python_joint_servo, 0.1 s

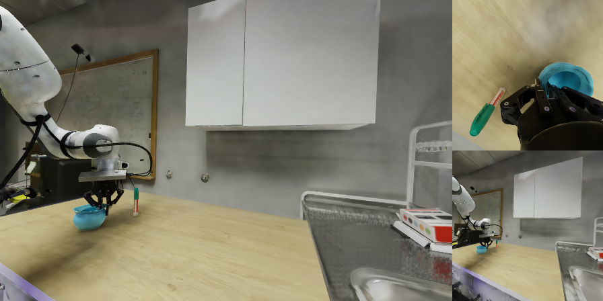R joints 17 -2 1 -138 -1 136 -30, 460 149 51, 0 0 -100, -75 66 0, 15. Camera 26 -526 325, 94 34 -1, 34 -94 3
arm.servo_j([0.302, -0.031, 0.013, -2.412, -0.023, 2.374, -0.527])
arm.gripper.move(0.015)

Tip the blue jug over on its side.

arm.servo_j([0.302, -0.042, 0.013, -2.420, -0.023, 2.371, -0.528])
arm.gripper.move(0.000)
